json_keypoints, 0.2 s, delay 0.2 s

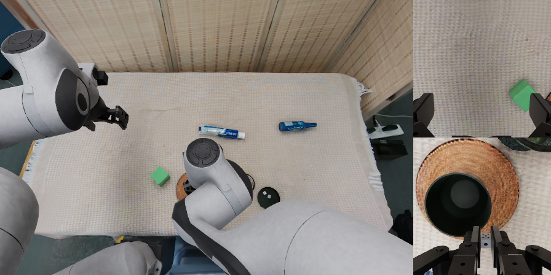R 255 27 124, -6 1 -100, 28 -96 -2, 10. L 393 317 278, -1 0 -100, 10 -99 0, 85. Camera 133 3 876, 37 3 -93, 6 -100 -1
{"right": {"points": [261.2, 25.6, 244.0, 250.5, 41.0, 124.6, 258.7, 12.5, 123.8]}, "left": {"points": [394.1, 317.8, 398.3, 398.0, 265.2, 278.4, 387.4, 369.6, 278.2]}}

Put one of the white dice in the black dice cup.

{"right": {"points": [265.9, 52.1, 242.2, 261.4, 62.1, 122.2, 266.6, 42.4, 122.1]}, "left": {"points": [394.3, 317.8, 398.3, 398.1, 265.0, 278.5, 387.5, 369.5, 278.2]}}
